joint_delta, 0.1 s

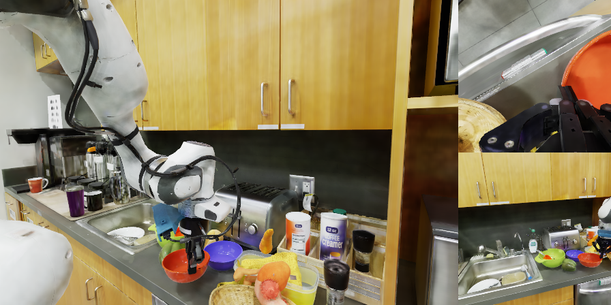R joints 16 -8 -24 -156 7 151 28, 404 -30 102, 5 13 -99, 67 73 12, 2. Camera -87 -384 482, 90 43 -11, 43 -90 -2

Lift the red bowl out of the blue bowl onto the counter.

R526548478493618561395498
